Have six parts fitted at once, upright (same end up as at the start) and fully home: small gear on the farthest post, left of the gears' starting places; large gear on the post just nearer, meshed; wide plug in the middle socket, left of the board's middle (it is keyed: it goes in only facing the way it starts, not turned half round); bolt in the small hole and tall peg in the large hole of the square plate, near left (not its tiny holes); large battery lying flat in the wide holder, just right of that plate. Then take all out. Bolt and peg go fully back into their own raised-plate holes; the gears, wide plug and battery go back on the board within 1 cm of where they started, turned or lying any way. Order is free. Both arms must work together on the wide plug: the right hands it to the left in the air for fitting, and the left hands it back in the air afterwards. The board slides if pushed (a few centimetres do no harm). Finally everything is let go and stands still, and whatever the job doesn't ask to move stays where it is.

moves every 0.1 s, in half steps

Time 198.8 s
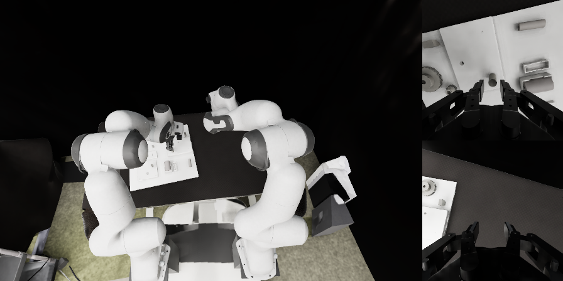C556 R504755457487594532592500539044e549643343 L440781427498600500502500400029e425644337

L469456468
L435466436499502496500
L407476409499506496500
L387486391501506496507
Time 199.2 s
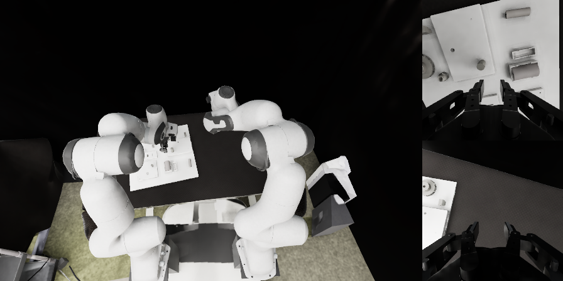C556 R504755457487594532592500539044e549643343 L431777419498600498501498400030e424640330

L379492382503506495507
L397514399505506495505
L417534417507506496500
L451548451507506496500
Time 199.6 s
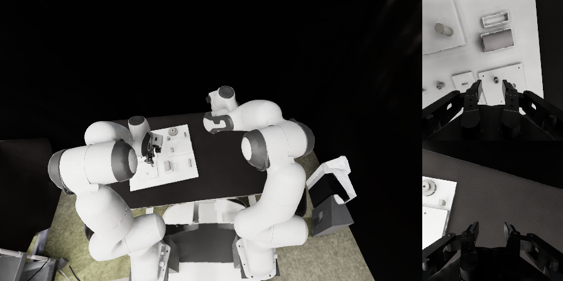C556 R504755457487594532592500539044e549643343 L415780403499600498499498400036e421636322

L477556476505506497500
L493548497505504497500
L498542511505504497500
L497538517506504499500
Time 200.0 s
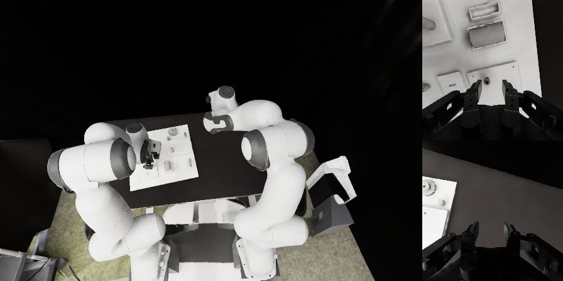C556 R504755457487594532592500539044e549643343 L414785399500600498499498400036e420637324

L495538517504504499500
L494534518
L496532519
L496524521
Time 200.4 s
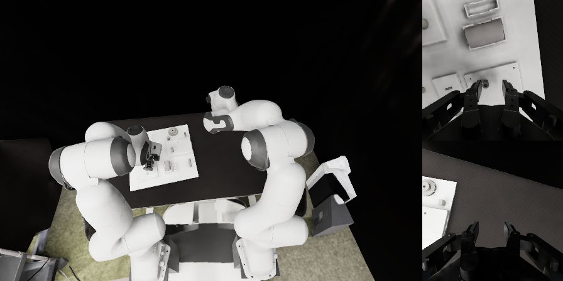C556 R504755457487594532592500539044e549643343 L414788399500600498498498400036e419638326

L497518523
L496514521
L495512524
L496512519
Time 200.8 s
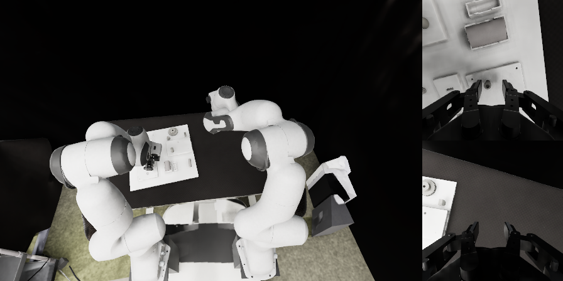C556 R504755457487594532592500539044e549643343 L414790400500600499497499400036e419639328

L497510515
L500506508
L501502504
hold
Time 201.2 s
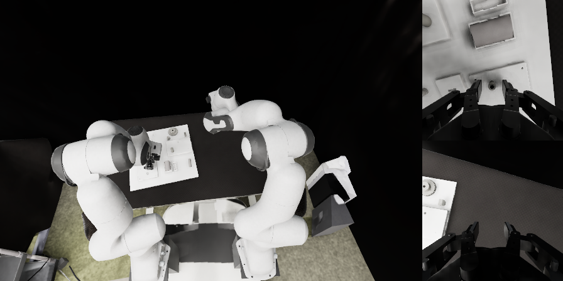C556 R504755457487594532592500539044e549643343 L414791402500600500497500400036e418640330

L500496498
L500496498
L499496496
L499496496
L499496496
L499496496
L499496496
L499496496
L499496496
L499496496
L499496496
L499498496
L499498496
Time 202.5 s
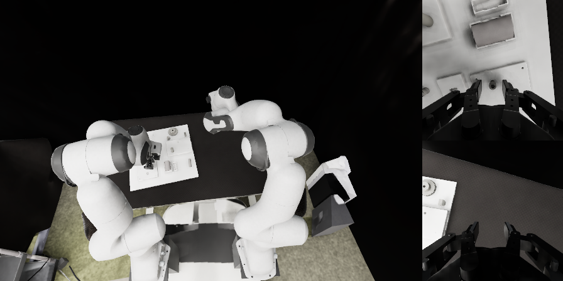C556 R504755457487594532592500539044e549643343 L413791402500600500497500400036e418640330

L499500496
hold
hold
hold
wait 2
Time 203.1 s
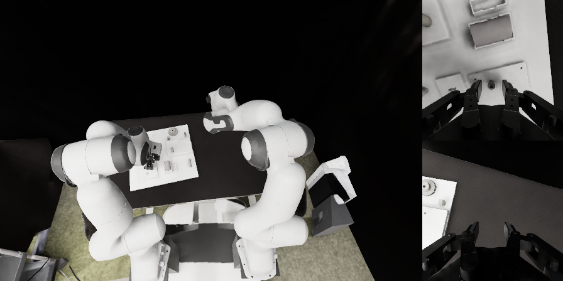C556 R504755457487594532592500539044e549643343 L413791402500600500497500400036e418640329

L500500500500500500464
L500498500500500500464
L500500500500500500467
L500500500500500500477
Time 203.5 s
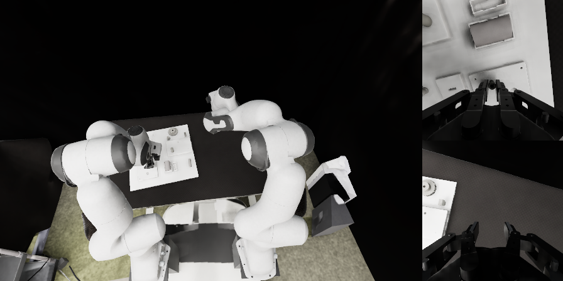C556 R504755457487594532592500539044e549643343 L413791402500600500497500400013e418640329

L500500500500500500486
L500500500500500500488
L500492500500500500488
L500482500500500500488
L500468500
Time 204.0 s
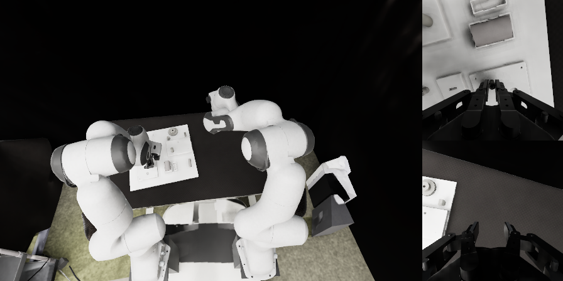C556 R504755457487594532592499539044e549643343 L413790402500600500497500400012e418639328

L500456500
L505436503
L509422506
L534418534493500497490
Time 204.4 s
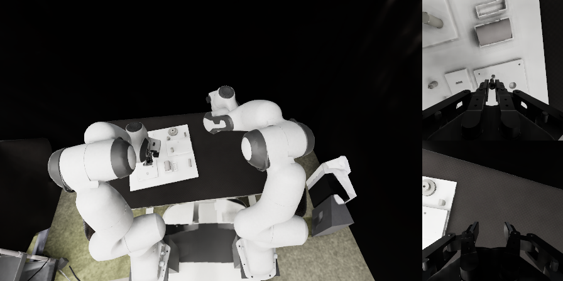C556 R504755457487594532592499539044e549643343 L413782403498600500498500400012e420637324

L558420561489502498490
L588442598483502497490
L610464626479500498490
L624490643477498497490
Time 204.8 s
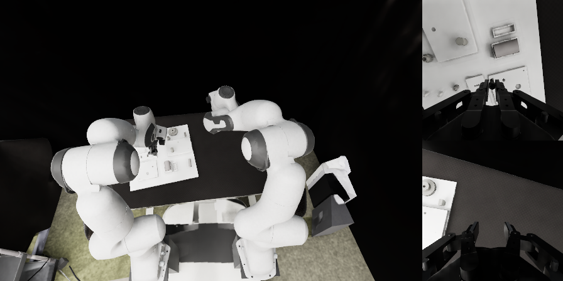C556 R504755457487594532592499539044e549643343 L423770413497600494497494400012e424637323

L626514653475500497490
L616532653473500498490
L608542651473498500490
L589564630475498499490
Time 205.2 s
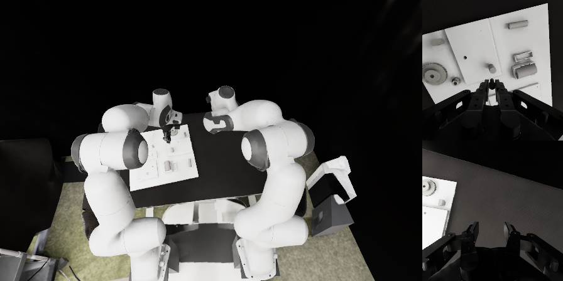C556 R504755457487594532592499539044e549643343 L440770432496599484497484401012e425646339

L572578609479498498490
L549586576483498497490
L529586551487498499490
L515572532491500498490
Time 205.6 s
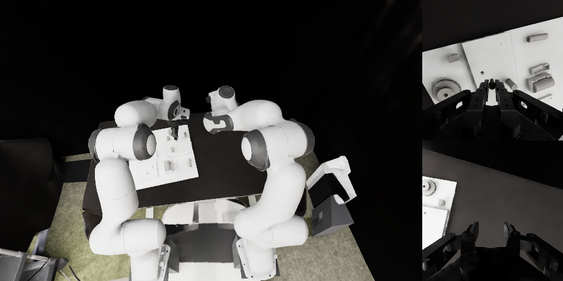C556 R504755457487594532592499539044e549643343 L446779441496598478498478402012e427658353

L509554523494500499490
L510538516
L511528514
L513522512
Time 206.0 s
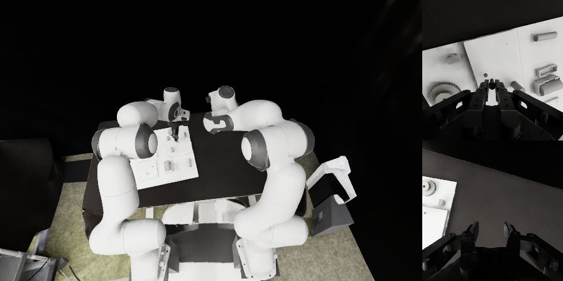C556 R504755457487594532592499539044e549643343 L446784442496597477498477403012e427661356

L512518510
L512518510
L512516510
L512516510
L512516510
L510516508
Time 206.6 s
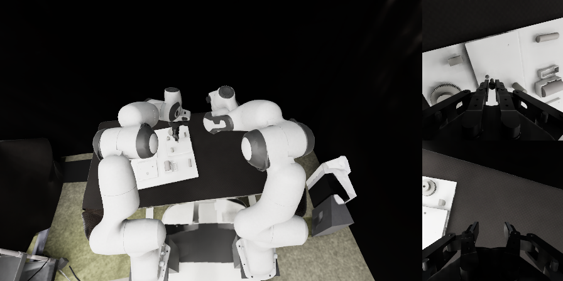C556 R504755457487594532592499539044e549643343 L447785443496597477498477403012e427662356

L507512505
L505508503
L500500502
L500496500
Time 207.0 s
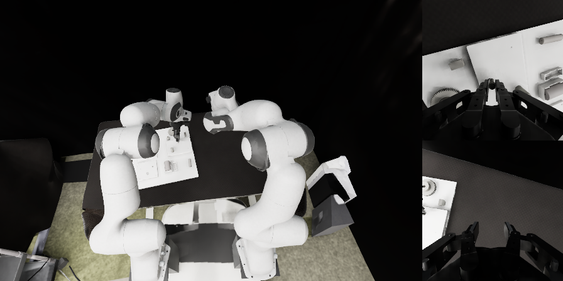C556 R504755457487594532592499539044e549643343 L448787444496597476498476403012e427665358

L500494498
L500494498
L501496496
L501496496
L501496496
L501498496
L501498496
L501498496
L501498496
L501498496
L501498496
L501498496
L501498496
L499498496
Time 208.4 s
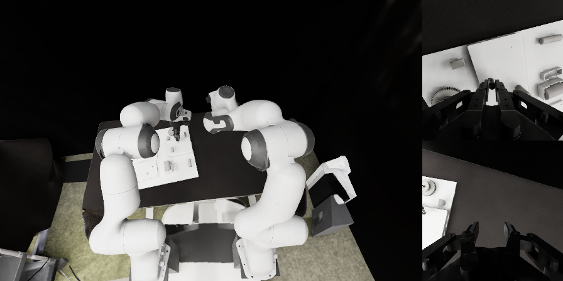C556 R504755457487594532592499539044e549643343 L448786444497597476498476403012e427664358

L499498496
hold
hold
hold
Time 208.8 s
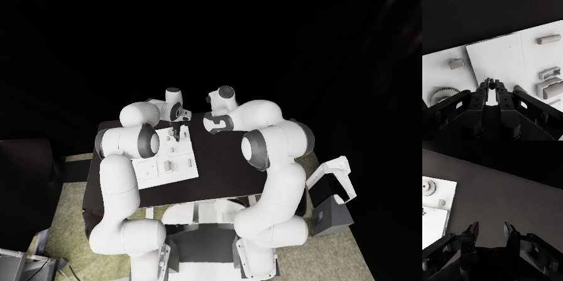C556 R504755457487594532592499539044e549643343 L448786443497597476498476403012e427664357

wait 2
L498504502
L498508502
L498512502
L499514504
L501516506
L502520508
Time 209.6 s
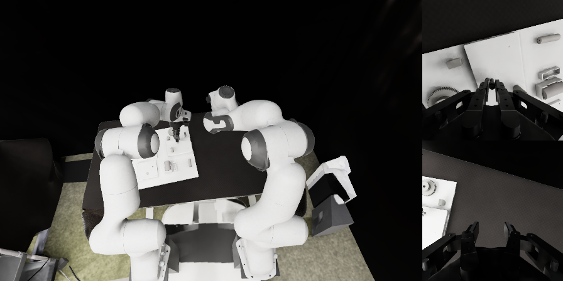C556 R504755457487594532592500539044e549643343 L447786443496597475498475403012e427664357

L502522510
L502524512
L503524516
L504522520
L505524522
L505524525
L506524527
L506524529
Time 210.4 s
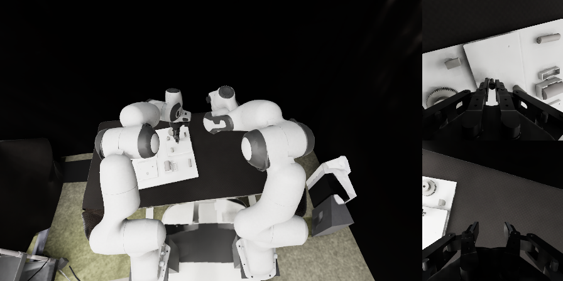C556 R504755457487594532592500539044e549643343 L447787442496597475498475403012e427664358

L507524533
L507524533
L507524533
L507524531
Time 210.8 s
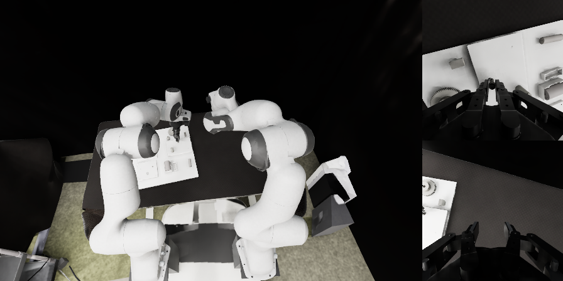C556 R504755457487594532592500539044e549643343 L447787444497597476499475403012e427665358

L506524527504502499490
L505526523
L504524520506502499490
L504526518508502498490
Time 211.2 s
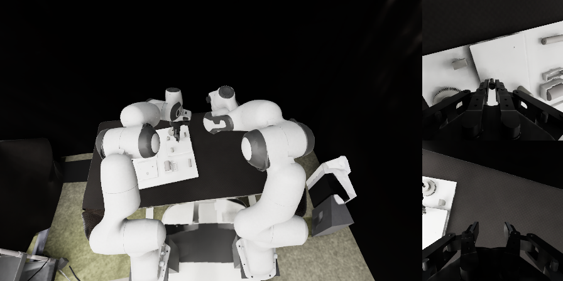C556 R504755457487594532592500539044e549643343 L448787445497597476499476403012e427665358

L502526512516502499490
L502524508522502497490
L501520504528502496490
L502520500530502496490
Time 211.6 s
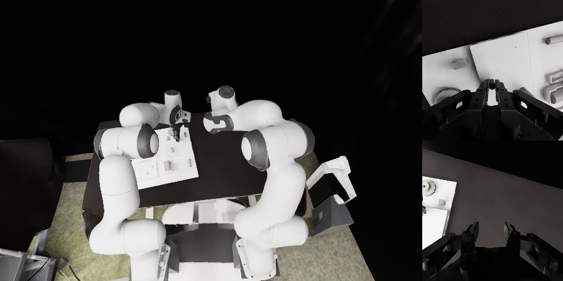C556 R504755457487594532592500539044e549643343 L448788444498599483498483401012e427662356

L502520498530502496490
L501520496530502498490
L501524494524502499490
L501526494518500500490
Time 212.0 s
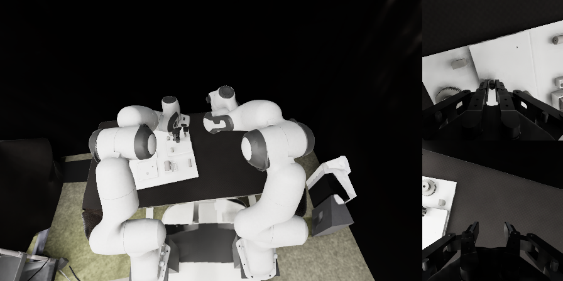C556 R504755457487594532592500539044e549643343 L448790444501600496498496400012e427658353

L501522496513500501490
L501522494507500503490
L501528494
L501528494
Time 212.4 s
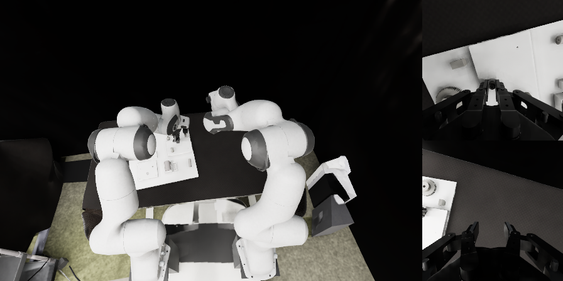C556 R504755457487594532592500539044e549643343 L447790443501600499498499400012e427657352

L501528496
L501528496
L501528496
L501528496
L501528496
L501528496
L501528496
L499512496500500502514
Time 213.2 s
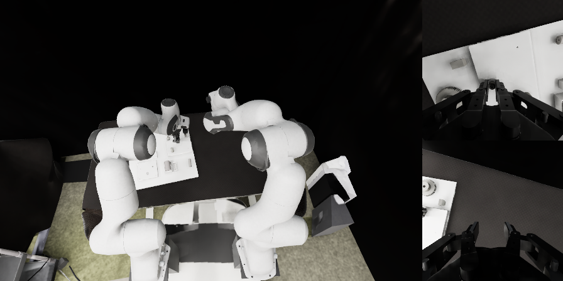C556 R504755457487594532592500539044e549643343 L448790443501600499498499400012e427657352

L500498498500500500514
L500498498500500500514
L500496500500500500506
L502486502
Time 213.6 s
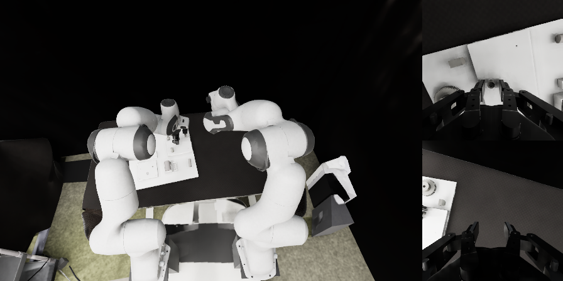C556 R504755457487594532592500539044e549643343 L447790443501600499498499400026e426657352

L504476501
L504464501
L506452499
L501444484500498500500
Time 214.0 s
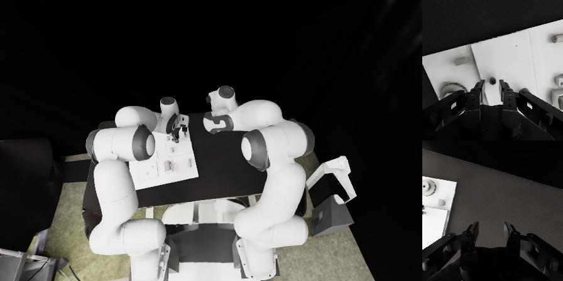C556 R504755457487594532592500539044e549643343 L447787444501600500498500400026e426655350

L497440468500496500500
L487448427498490500500
L477456392498484500500
L466470358498478500540
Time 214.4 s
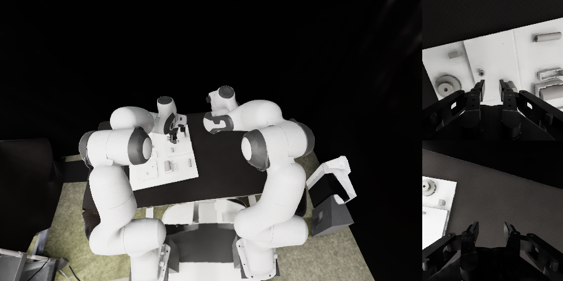C556 R504755457487594532592500539044e549643343 L444780435501600499503499400027e426648342

L462480338502474500540
L461488336504474501540
L462494340504474501540
L470510369504478501538
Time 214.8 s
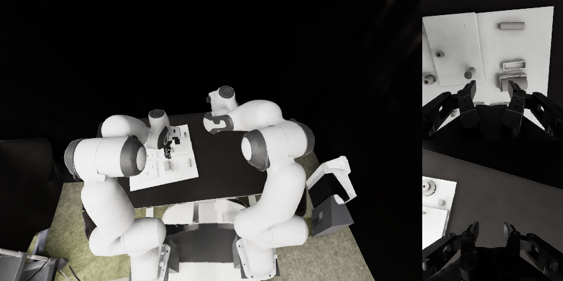C556 R504755457487594532592500539044e549643343 L438780412501600497515497401059e426639329

L476524397506482501529
L487536437506486501520
L495544468506490501512
L501542494506494501500
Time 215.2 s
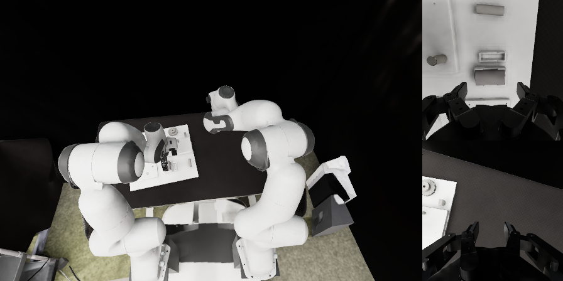C556 R504755457487594532592500539044e549643343 L435784400501600498522498402084e426637324

L504540509
L508538517
L508538521
L510530520
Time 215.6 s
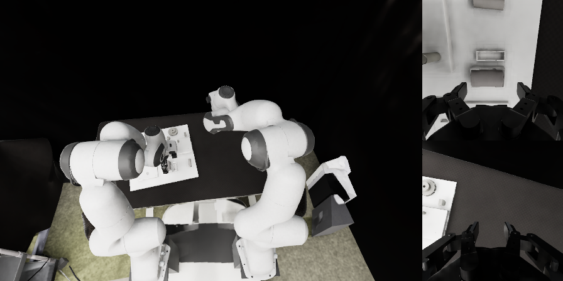C556 R504755457487594532592500539044e549643343 L434788399501600499523499403084e426638326

L510522520
L509514523
L509510523
L508508521
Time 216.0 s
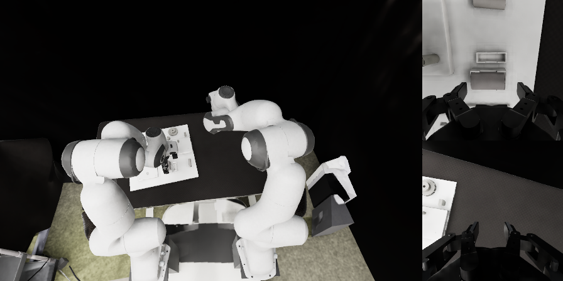C556 R504755457487594532592500539044e549643343 L435790400500600500523500403084e426639328

L506506517
L502504512
L499502506
hold
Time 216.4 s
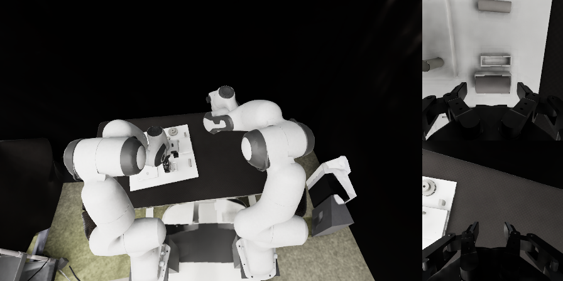C556 R504755457487594532592500539044e549643343 L436791402500600501522501403084e426640330

hold
L499498496
L499498496
L499498496
L499498496
L499498496
L499498496
L499498496
L499498496
L499498496
L499498496
L499498496
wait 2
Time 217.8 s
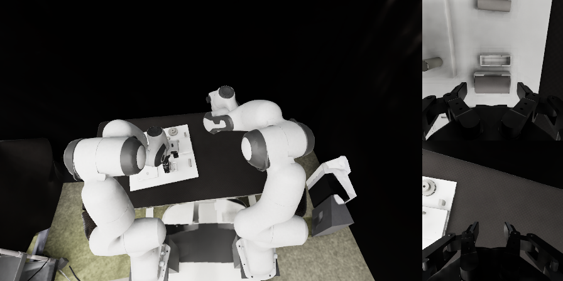C556 R504755457487594532592500539044e549643343 L436791401500600500522500403084e426640330

hold
hold
L500496500500500500460
L500496500500500500460
L500498500500500500460
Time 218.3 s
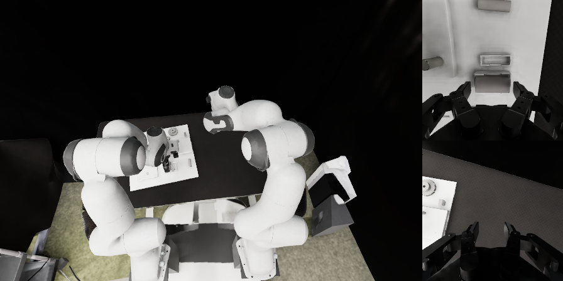C556 R504755457487594532592500539044e549643343 L436791401500600501522501403072e426640330

L500500500498500500460
L500502500498500500460
L502502498498500500460
L502494498498500500460
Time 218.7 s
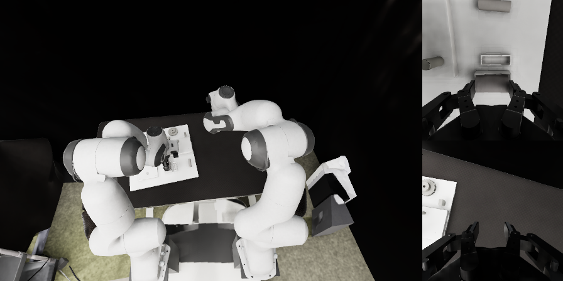C556 R504755457487594532592500539044e549643343 L435790401500600501522501403055e426639329

L502486500498500500460
L500472500
L502458500
L502450500
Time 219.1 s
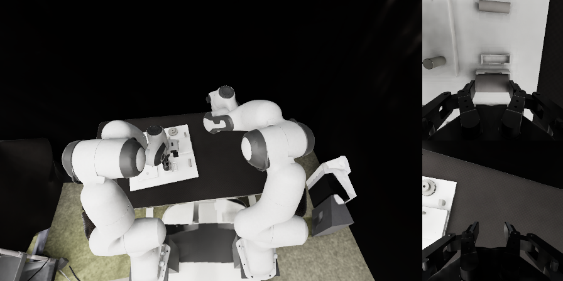C556 R504755457487594532592500539044e549643343 L435789401499600501522501402055e426639328

L502444498
L516444501
L533446501
L566462502
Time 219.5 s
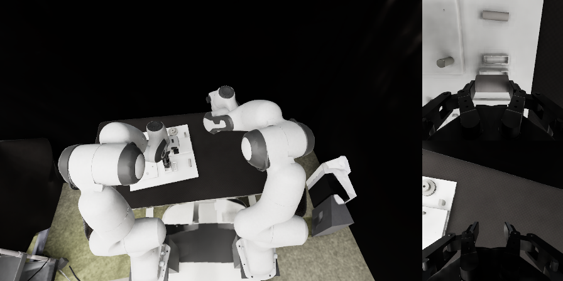C556 R504755457487594532592500539044e549643343 L437781402499600501523502403055e428636322

L595478504497504497490
L597510506
L590536508
L559552510
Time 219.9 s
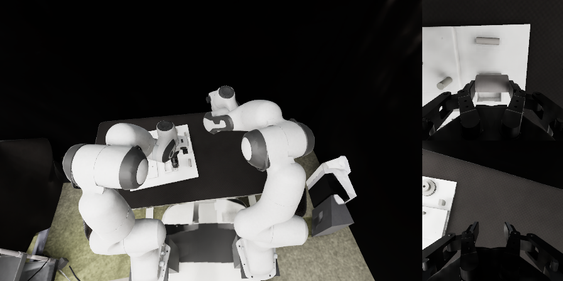C556 R504755457487594532592500539044e549643343 L450780401499600501520501402055e430636321

L534564515
L517560521
L509552523
L507542521
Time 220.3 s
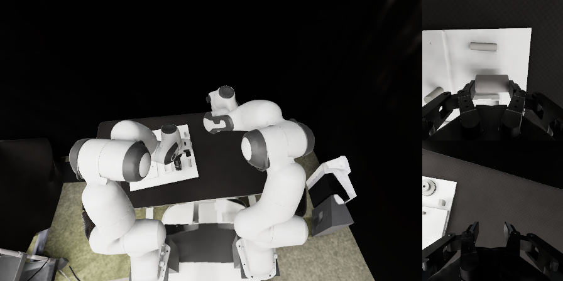C556 R504755457487594532592500539044e549643343 L452787401500600499520500402055e430638327

L508532521
L510522520
L510516518
L508514519
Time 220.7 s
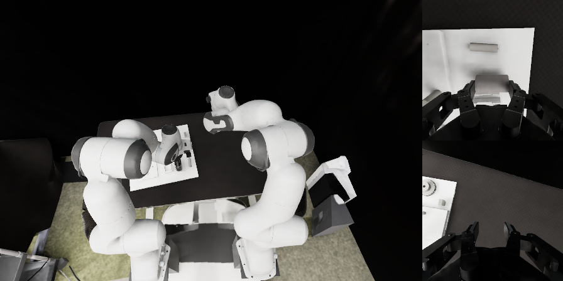C556 R504755457487594532592500539044e549643343 L452789401500600499520499402055e430640330

L506512517
L506512517
L506512517
L505512515
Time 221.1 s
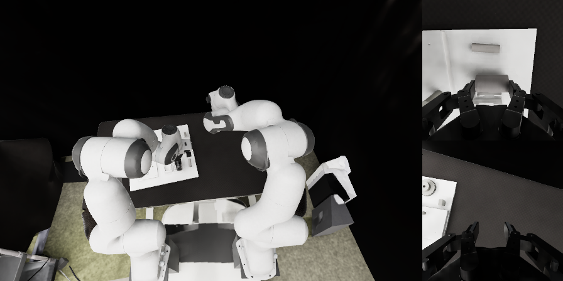C556 R504755457487594532592500539044e549643343 L452789402500600500521500402055e430640330

L504510511
L504506507
hold
hold
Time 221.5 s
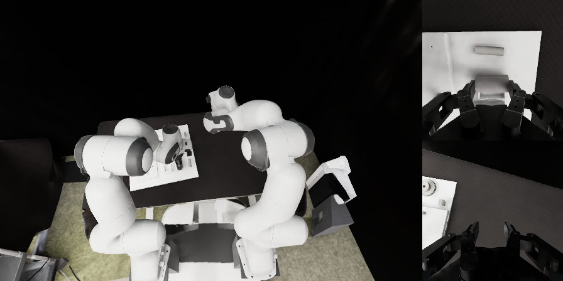C556 R504755457487594532592500539044e549643343 L453790404500600500521500402055e430641332

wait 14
L500504498
L500508498
L500508498
L500510498
L500506498500500500514
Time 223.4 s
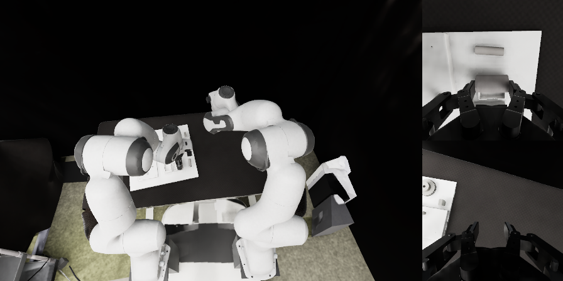C556 R504755457487594532592500539044e549643343 L453790404500600500521500402055e430641332

L500504498500498500514
L500504498500498500514
L500502500500498500509
L501490504
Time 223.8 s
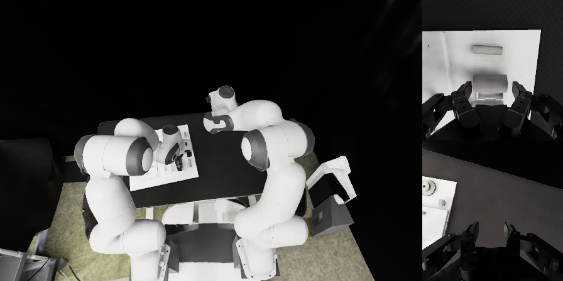C556 R504755457487594532592500539044e549643343 L453791403500600500521500402069e430641332

L501478504
L501462506
L501446504
L501426504
L502410500
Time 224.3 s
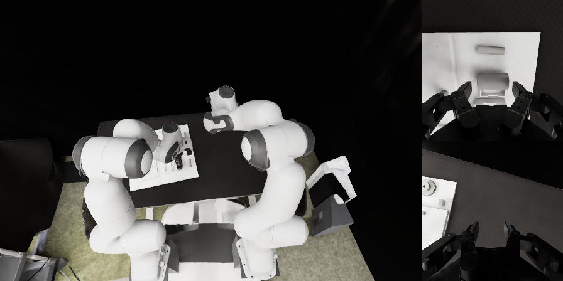C556 R504755457487594532592500539044e549643343 L453787404500600501522501403069e431639329

L493386504
L483366508
L470362514
L463364520
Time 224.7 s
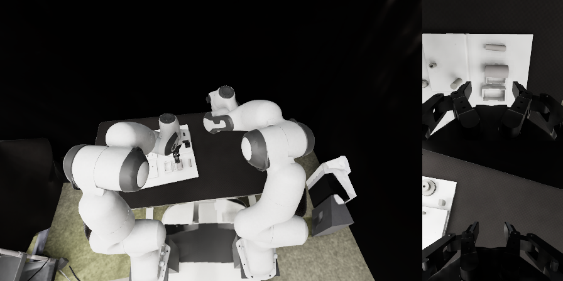C556 R504755457487594532592500539044e549643343 L451773406499600501523501403069e431635319

L465384520
L471406516
L480434510497502495500
L487452507497502495500
